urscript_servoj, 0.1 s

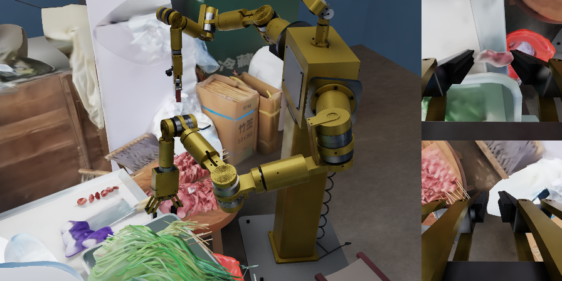R joints -38 34 67 -97 70 124 35, 430 -452 237, 1 2 -100, 5 -100 -2, 19. L joints 14 73 -13 -68 -68 97 7, 524 280 153, 9 8 -99, -94 -32 -11, 58. Camera 497 1558 1369, -9 -82 -56, -99 11 0
servoj([-0.6643, 0.5963, 1.1694, -1.6957, 1.2134, 2.1706, 0.6049]) # right
rq_move(201) # right
servoj([0.2380, 1.2678, -0.2326, -1.1936, -1.1805, 1.6905, 0.1207]) # left
rq_move(94) # left

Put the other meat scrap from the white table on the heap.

rq_move(203) # right
servoj([0.2389, 1.2708, -0.2350, -1.1883, -1.1850, 1.6938, 0.1302]) # left
rq_move(117) # left
